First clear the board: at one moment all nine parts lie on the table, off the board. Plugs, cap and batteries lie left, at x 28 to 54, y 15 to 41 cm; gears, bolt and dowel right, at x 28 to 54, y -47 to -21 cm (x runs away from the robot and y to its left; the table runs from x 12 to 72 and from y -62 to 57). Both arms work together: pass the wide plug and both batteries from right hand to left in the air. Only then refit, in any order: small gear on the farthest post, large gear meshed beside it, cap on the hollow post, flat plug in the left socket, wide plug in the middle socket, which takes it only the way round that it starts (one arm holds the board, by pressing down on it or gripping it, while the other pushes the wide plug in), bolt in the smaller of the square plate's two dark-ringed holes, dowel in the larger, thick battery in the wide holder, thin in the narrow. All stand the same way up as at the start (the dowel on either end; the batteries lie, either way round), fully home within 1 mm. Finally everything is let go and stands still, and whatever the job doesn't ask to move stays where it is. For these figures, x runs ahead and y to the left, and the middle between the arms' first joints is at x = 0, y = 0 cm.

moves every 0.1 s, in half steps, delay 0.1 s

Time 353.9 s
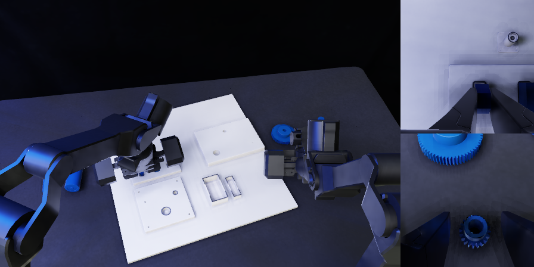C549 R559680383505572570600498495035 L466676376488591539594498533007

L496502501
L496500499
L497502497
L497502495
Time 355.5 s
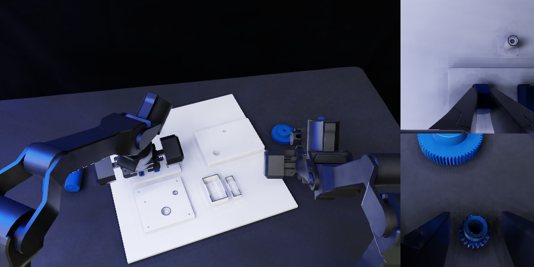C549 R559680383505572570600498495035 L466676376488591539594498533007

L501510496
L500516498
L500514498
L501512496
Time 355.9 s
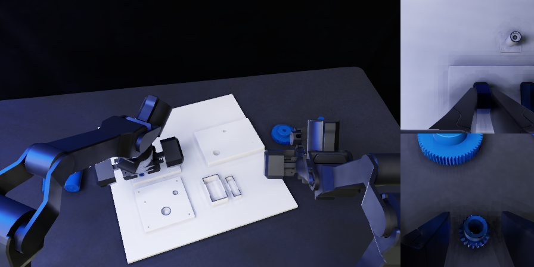C549 R559680383505572570600498495035 L466677376488591539595498533007

L499506496
L500504498
hold
hold
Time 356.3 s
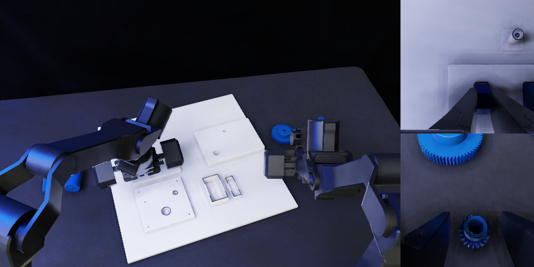C549 R559680383505572570600498495035 L466678376488591540595498533007

hold
R500500500500500500472 L500498500500500502515
R500500500500500500472 L499494504500500500515
R500500500500500500484 L500496502500500500514
hold
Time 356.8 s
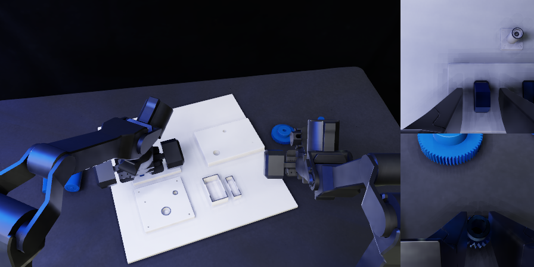C549 R559680383505572570600498495012 L466678376488591539595498533021

L502476492
R500500500500500500495 L504454482
R500480500 L487438483
R500462498 L468436485502500498500
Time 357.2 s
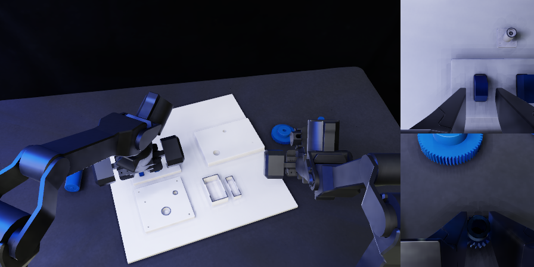C549 R559679383505572569600498495012 L467672374488591539595499532020

R491434502500498500490 L424460500505502497500
R481420504500494500490 L390482516509504498500
R436436521502482500490 L364498526512504501500
R397462533502472500490 L355498529514504501500
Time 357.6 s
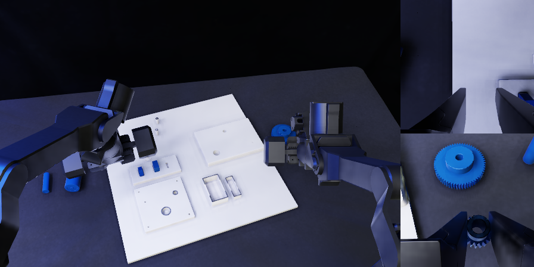C549 R555666385502572570600498500012 L447665375491589544595495531020

R364482543500466500490 L353498530515506505500
R357492547500466500490 L351496530516506510500
R353496548500466500490 L365502531518508512500
R355496547500468500490 L371510532516506514500
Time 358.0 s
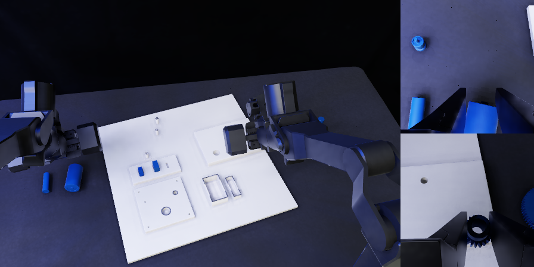C549 R526664395485572568597498524012 L417665381489583554596496526020

R353496548502470500490 L417524527510504510500
R353496548502474500490 L456530525505502505500
R353496548500476500490 L488520516
R353496548500476500490 L497506505
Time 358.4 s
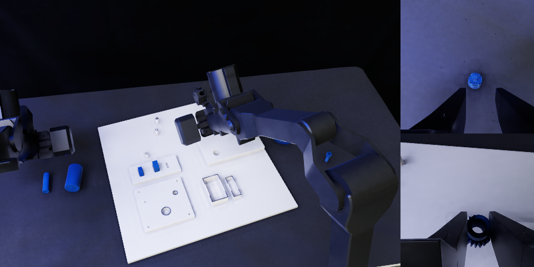C549 R501664403473571565591498541012 L407670386487580558597498524020

R370504544502482500490
R388516538500486500490
R434532521500492502490
R469540510
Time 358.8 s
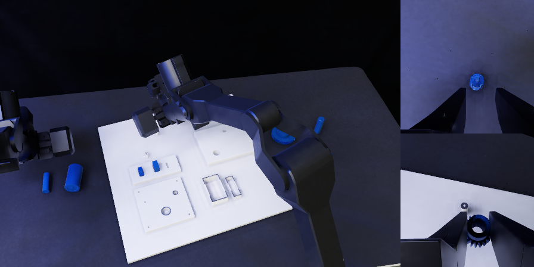C549 R477667411466571561586497552012 L406671386487580558597498524020

R493530503
R498512502
hold
hold
